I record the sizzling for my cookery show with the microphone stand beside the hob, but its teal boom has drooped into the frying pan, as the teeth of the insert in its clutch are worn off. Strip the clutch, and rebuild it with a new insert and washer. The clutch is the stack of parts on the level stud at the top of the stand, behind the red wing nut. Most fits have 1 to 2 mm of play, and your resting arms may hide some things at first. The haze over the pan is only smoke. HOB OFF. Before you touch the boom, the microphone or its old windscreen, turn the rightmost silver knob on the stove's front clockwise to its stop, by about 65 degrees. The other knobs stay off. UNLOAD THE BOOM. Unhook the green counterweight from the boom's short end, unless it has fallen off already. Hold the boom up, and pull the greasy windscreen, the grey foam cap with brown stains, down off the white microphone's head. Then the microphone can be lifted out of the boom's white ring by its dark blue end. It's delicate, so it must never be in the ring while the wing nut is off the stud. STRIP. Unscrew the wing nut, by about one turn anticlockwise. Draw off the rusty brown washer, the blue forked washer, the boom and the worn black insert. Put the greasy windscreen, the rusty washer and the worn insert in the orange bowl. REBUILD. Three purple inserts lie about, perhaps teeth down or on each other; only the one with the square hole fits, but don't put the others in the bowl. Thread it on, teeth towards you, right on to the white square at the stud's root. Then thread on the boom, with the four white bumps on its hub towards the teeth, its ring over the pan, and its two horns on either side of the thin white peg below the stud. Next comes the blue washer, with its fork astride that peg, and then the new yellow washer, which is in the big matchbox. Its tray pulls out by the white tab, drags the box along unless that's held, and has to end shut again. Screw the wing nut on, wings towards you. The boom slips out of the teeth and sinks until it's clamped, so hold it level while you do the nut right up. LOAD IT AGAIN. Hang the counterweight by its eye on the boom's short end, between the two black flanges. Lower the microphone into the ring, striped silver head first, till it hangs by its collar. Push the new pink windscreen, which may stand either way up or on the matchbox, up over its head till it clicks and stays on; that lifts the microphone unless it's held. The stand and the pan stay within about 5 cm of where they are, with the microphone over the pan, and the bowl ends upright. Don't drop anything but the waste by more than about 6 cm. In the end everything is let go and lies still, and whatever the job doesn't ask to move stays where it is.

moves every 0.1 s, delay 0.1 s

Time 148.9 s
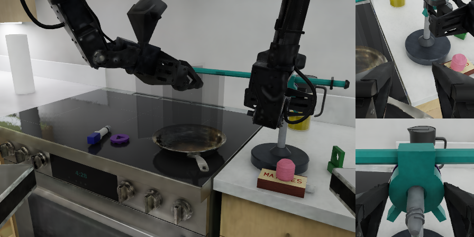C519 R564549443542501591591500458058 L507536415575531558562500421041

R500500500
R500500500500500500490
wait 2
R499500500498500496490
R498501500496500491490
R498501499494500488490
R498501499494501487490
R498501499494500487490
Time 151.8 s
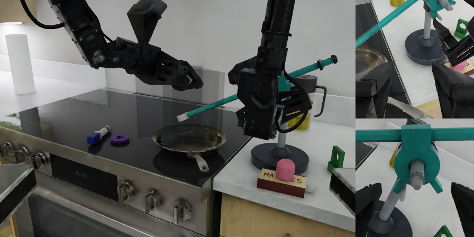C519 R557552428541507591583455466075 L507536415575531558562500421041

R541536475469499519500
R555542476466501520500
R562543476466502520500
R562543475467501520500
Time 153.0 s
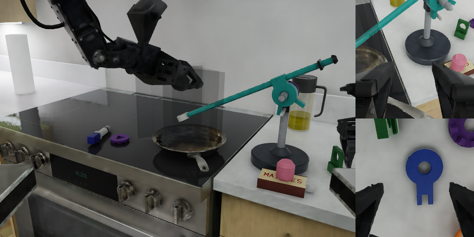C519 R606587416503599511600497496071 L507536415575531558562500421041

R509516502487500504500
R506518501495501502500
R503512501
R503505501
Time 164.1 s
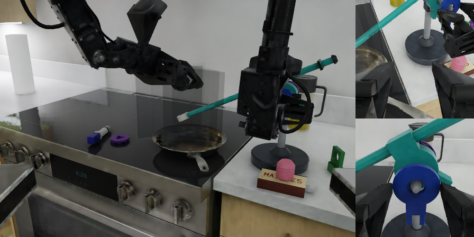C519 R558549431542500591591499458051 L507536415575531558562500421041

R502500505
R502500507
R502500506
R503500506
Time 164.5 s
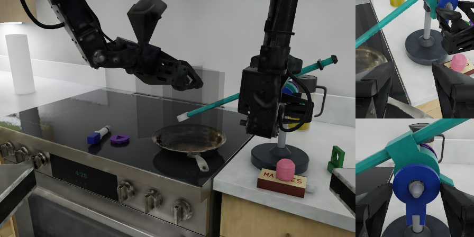C519 R559549433542500591591499458051 L507536415575531558562500421041

R502501507
R502500506
R504500507
R504500507
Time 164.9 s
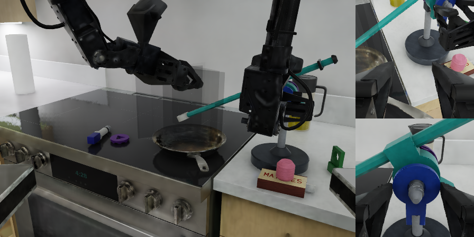C519 R560549435542501591591499458051 L507536415575531558562500421041

R503501507
R502500506
R502500507
R502500506
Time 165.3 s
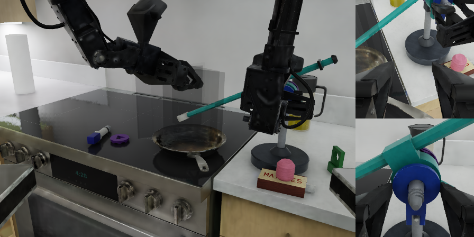C519 R561549437542501591591499458051 L507536415575531558562500421041

R501500505
R500500504
R500500502
hold
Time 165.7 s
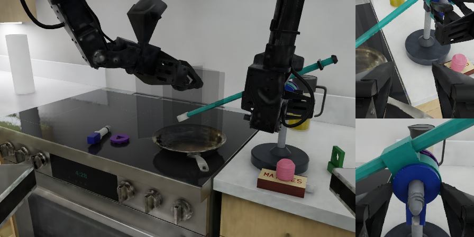C519 R561549438542501591591499458051 L507536415575531558562500421041

hold
hold
hold
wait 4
R500500500500500500518
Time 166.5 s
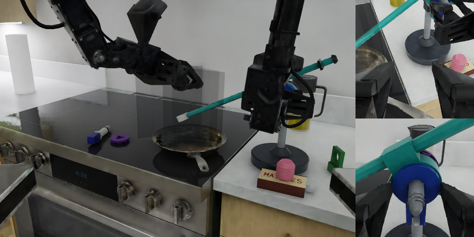C519 R561549438542500591591499458051 L507536415575531558562500421041

R500500501500500500518
R500501500500500500514
R501502499
R501503498
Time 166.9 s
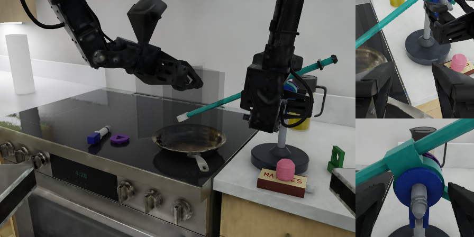C519 R561548439542500591591500458068 L507536415575531558562500421041

R501503498
R502503498
hold
hold
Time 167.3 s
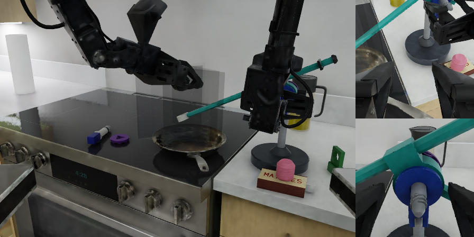C519 R561549439542500591591499458069 L507536415575531558562500421041

R493502485
R486500471
R481499466496498511500
R482498467493496522500
R493497469489499541500 L512511501499500501500
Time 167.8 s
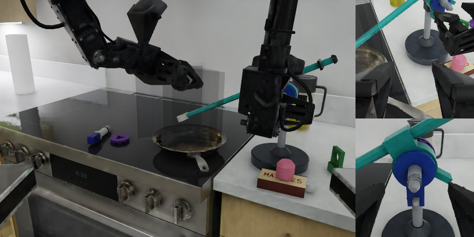C519 R558550429541509591591508458069 L507536415575531558562500421041

R500500466485502554500 L523521504498501502500
R506513465482510559500 L539535505497502504485
R514525465478516559500 L548544507497501505485
R521540472475522556500 L554549507496501505477
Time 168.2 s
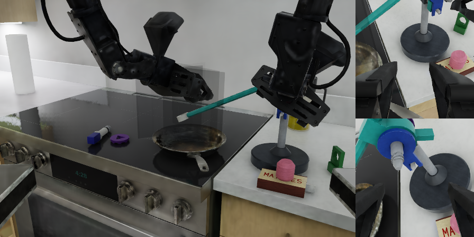C519 R559553417528553580562554443069 L518547417574536557561500421027

R526549479472524552500 L555550508496500504484
R527552485469527546500 L555550508497500504487
R527551487466528540500 L554549508498500504494
R512537495473521529500 L549545506498500504500
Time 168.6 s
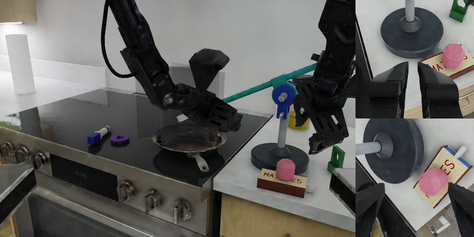C519 R570571411507588546500546411069 L536566420571544555561499421006

R503524498480514517500 L531526504
R501514500486509506500 L514508503
R507522498477514505500 L518513504500499501500
R510526499473517502500 L520522504
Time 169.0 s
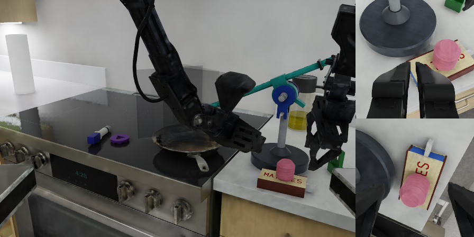C519 R570579410497597524473523406069 L544576421569547555562499422005

R512527498472518500500 L518528502
R508524500483509498500 L513523500
R504523501492503499500 L508518501
R502514502 L506507501
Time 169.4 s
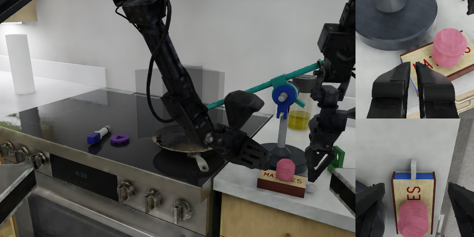C519 R573589409500600500459500409069 L547587421569549554562499422005

R501506503 L505499501
R500501502 L506493501
R501500503 L506492502
L506493501
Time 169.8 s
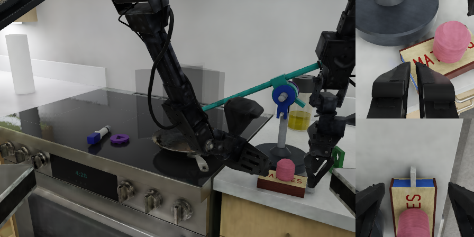C519 R573590409500600500459499409069 L547588421569548554562499422005

R500499502 L505493502
L505495500
L503496500
L502497499
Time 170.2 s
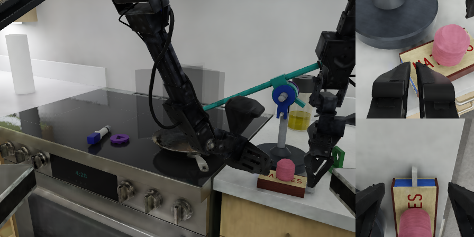C519 R573590410500600500458500409069 L548587422569548555562500422005

L501497500
L502496500
L501497501
L501498501
L500498501
L501497501
L500498501
L501497502
L501497501
L500498501
hold
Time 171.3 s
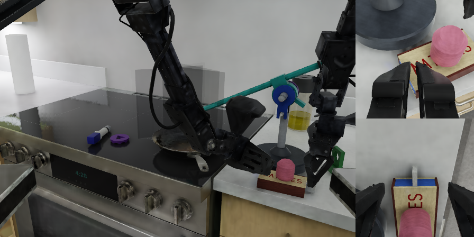C519 R573590410500600500458500409069 L549587421569547555562500421005

L500498501
hold
L498502500
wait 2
R501505501500499500460 L503505500
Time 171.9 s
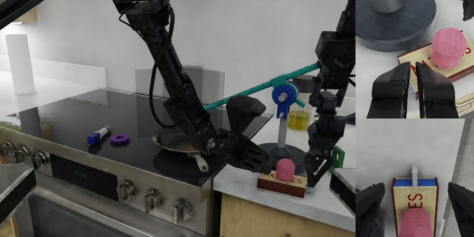C519 R573590410500600500458500409069 L549586422569547555562500421005

R501510501500499500460 L506507499
R500514501500499500471 L506512498
R500516500500499500490 L503518495
R500516499 L501519494
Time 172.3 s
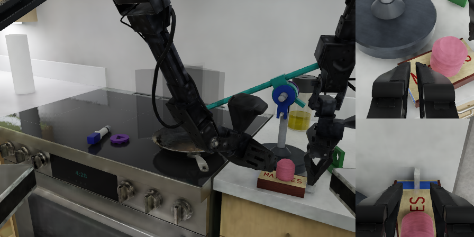C519 R573593411500600500459500409027 L551586423570546555562500422005

R500515498 L500519495
R500511498 L500519495
R500507498 L499520495
R500504497 L499516496
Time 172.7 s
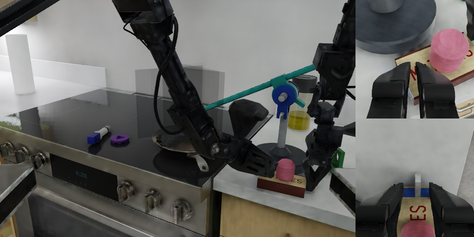C519 R573596411500600501459500409027 L551589423570546555562500422005

R500503498 L499513495
R500503498 L498511496
R500503498 L499510496
R500503498 L499510496
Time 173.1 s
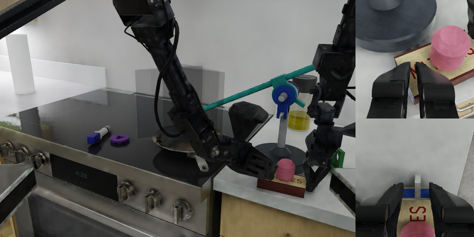C519 R573597411500600500459500409027 L551590423570546555562500422005

L498511496
L500507496
L499506496
L499504497
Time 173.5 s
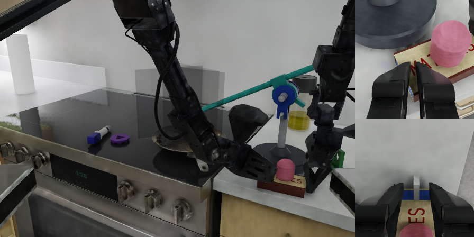C519 R573597410500600500459500409027 L551591422570546555562500422005

L499505497
L500504497
L499503498
L499504497
L498505497
L499503497
L499503497
L499504497
L498504498
L499504497
R500500500500500500474 L499504497
R501500499500501500474 L499503498
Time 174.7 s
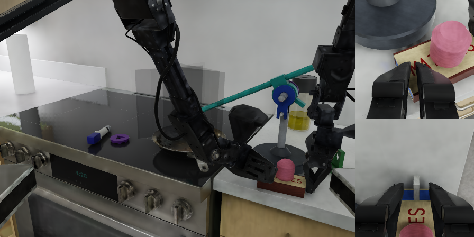C519 R573597410500600500459500409014 L551591422570546555562500422005

R501500499499501500487 L499504497
R500500500500500500495 L499504497
R501500499500500500495 L499504497
R500500500500500500495 L499504497
L499503498
L499504497
L499503498
L499504497
R507500497 L498504498
R514500494 L498504498
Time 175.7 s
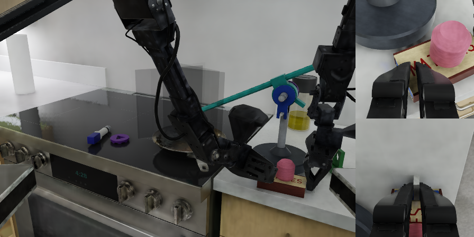C519 R574597410500600500459500409006 L551591422570546555562500422005

R519499492 L498504498
R522500490 L498504498
R521500489 L498504498
R521500490 L499503498
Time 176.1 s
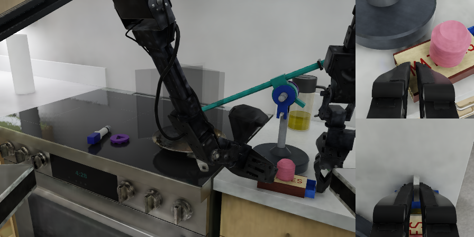C519 R580597408500600500459500409006 L551591422570546555562500422005

R521499490 L498504498
R521500489 L499504497
R521500490 L499503498
R521500490 L498504498
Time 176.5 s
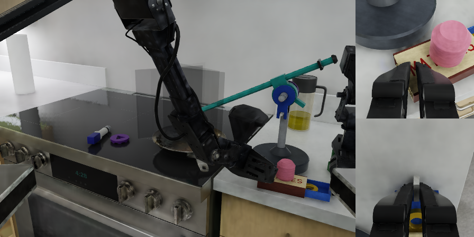C519 R587597405500600500459500409006 L551591422570546555562500422005

R520499490 L499504497
R519500490 L499503498
R512500494 L498504498
R506499497 L499504498
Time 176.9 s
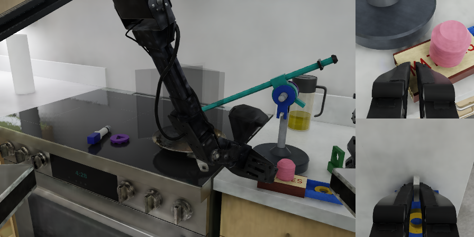C519 R593597402500600500459500409006 L551591422570546555562500422005

R501500498 L498504498
L498504498
R501499500500500499515 L498504498
R501499499500500500515 L499503498
R500499499500500500512 L499503498
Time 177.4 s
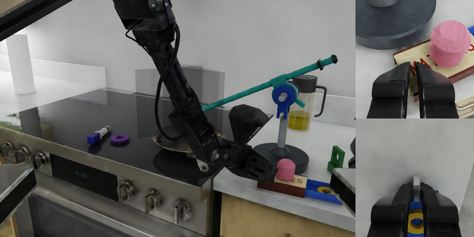C519 R593597402500600500459500409018 L551591422570546555562500422005

L498504498
L499503498
L498504498
L499503498
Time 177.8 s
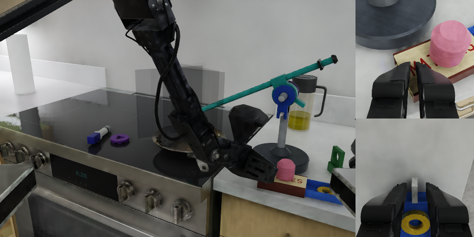C519 R593597401500600500459500409020 L551591422570546555562500422005

R499487501 L498504497
R498476502 L498504498
R495475505501486500507 L498504498
R490480506500472500507 L499502499
R483490508500455500514 L498504498
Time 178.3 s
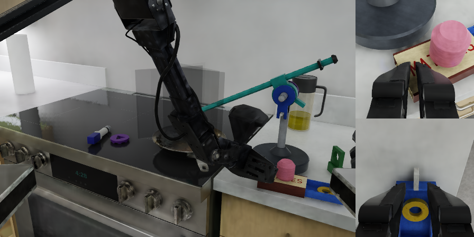C519 R593590402500600500472500404026 L551591422570546555562500422005

R479496510500445500511 L498503498
R478499514501439500516 L498504498
R478500516501438500511 L499504497
R478501515501441500506 L498504498
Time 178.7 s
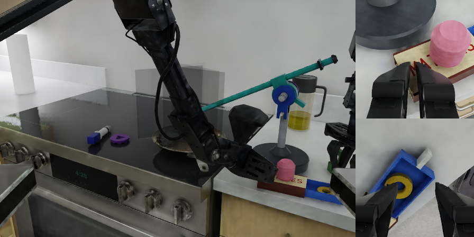C519 R586589404500600499543500410045 L551591422570546555562500422005

R479503513501443500500 L499503498
R482504512501453500500 L499504498
R485504510500462500500 L498503499
R491502508500479500500 L499503498
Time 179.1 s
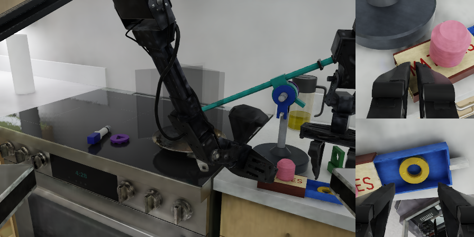C519 R580590407500600499587500451046 L551591422570546555562500422005

R495502506501491500500 L499503498
R497502505501497500500 L498504498
R498502505 L498504498
R498502504 L498504498
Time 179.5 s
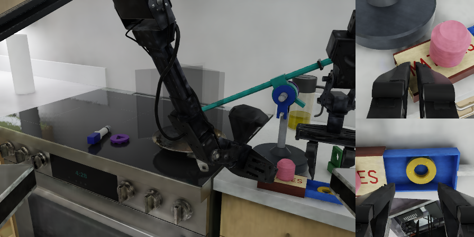C519 R579590407500600499590500457046 L551591422570546555562500422005

R498501504 L498504499
R498501503 L499504498
R498500502 L498503498
L499503498
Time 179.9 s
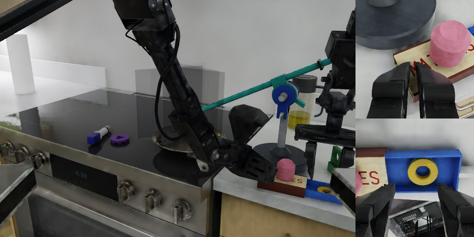C519 R579590408500600500591500458046 L551591422570546555562500422005

L498503499
L498504499
L498503499
L498504497
L498504498
L498504499
L499503498
R504503499 L499503498
R507507497500499499500 L498504498
R508510498 L498504498
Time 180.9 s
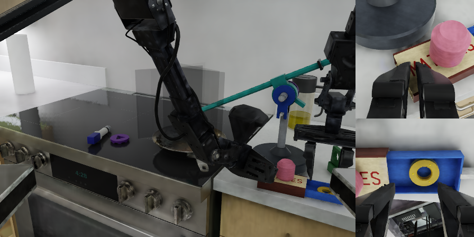C519 R579591408500600500592500460046 L551591422570546555562500422005

R508511498500499500500 L498504498
R507512499 L498504498
R505513500 L498504498
R504511500 L499503498
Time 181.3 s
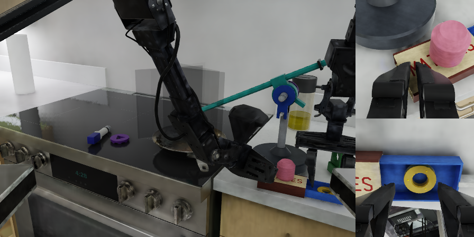C519 R580595408500600500592500462046 L551591422570546555562500422005

R504510500 L498504498
R504506500 L498504498
R504502500 L498504498
R504500500 L498504498
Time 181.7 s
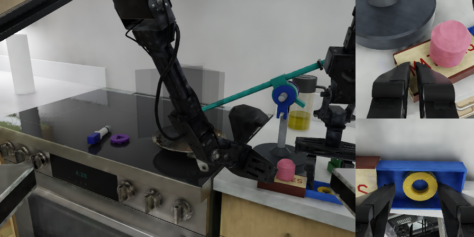C519 R580597408500600500592500462046 L551591422570546555562500422005

R504500500 L498504498
R504500500 L498503498
R503500499 L499503498
R503499499 L498504498
L498503498
L497504498
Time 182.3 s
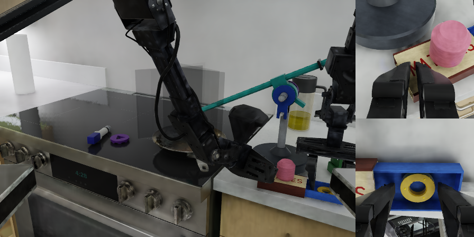C519 R581598408500600500592500461046 L551591422570546555562500422005

L498504498
L498504498
R500500499500500500477 L498504498
R500500499499500500477 L498504499
R500500499499500500487 L498504498
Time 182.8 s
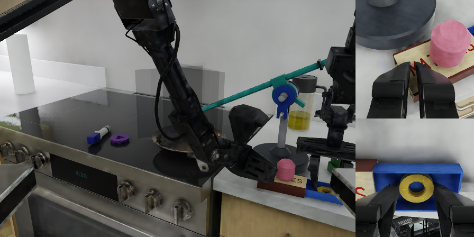C519 R581598408500600500592500461036 L551591422570546555562500422005

R500500500500500500487 L498504498
R501500501500500500487 L498504498
L498504498
L498504498
R500490501 L499503498
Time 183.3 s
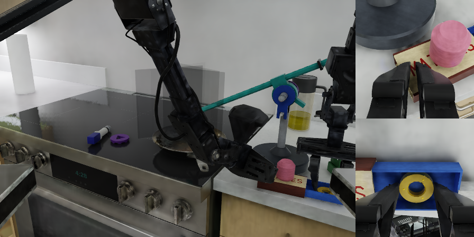C519 R581598407500600499592500461036 L551591422570546555562500422005

R500479502 L499503498
R506474499 L499503498
R513475495 L498504497
R526484488 L499503497
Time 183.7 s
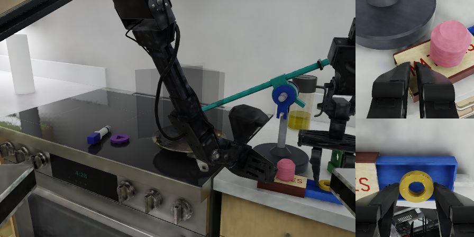C519 R582591407500600499592500461036 L551591422570546555562500422005

R536491484 L499503498
R541495482 L498504498
R541497482 L498504498
R535498485 L499503498
